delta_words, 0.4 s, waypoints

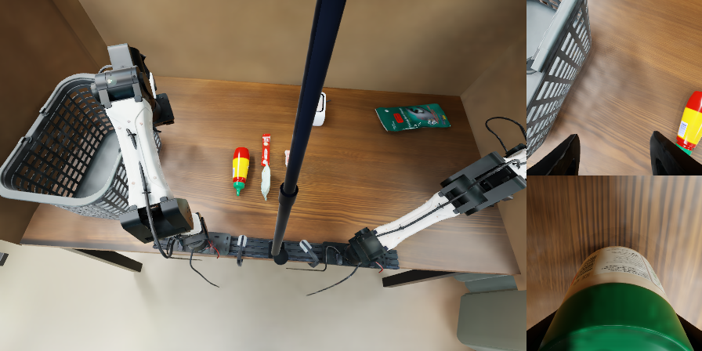R 710 810 351, 0 100 0, -4 0 -100, 68. L -271 554 455, -15 89 44, 94 0 33, 46. Camera 881, 2 88 47, 100 -2 0

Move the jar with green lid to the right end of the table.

R right 2 down 11 near 7 tipnear 1 cw 1 tipleft 1 close 41 L away 1 cw 1 close 1
